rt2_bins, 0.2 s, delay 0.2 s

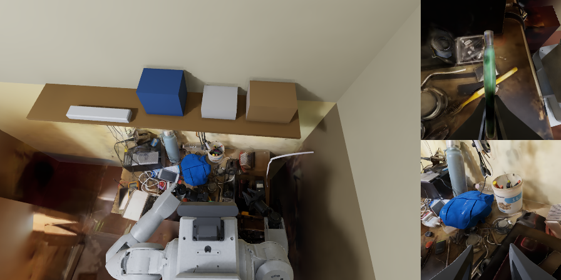R 334 -202 268, 76 58 -30, 53 -82 -22, 36. L 301 37 159, -16 -68 -71, -98 22 1, 9. Camera 56 -22 1477, 45 2 -89, 1 -100 -2

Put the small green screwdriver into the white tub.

0 133 147 126 133 113 154 153 148 124 142 102 134 126 255
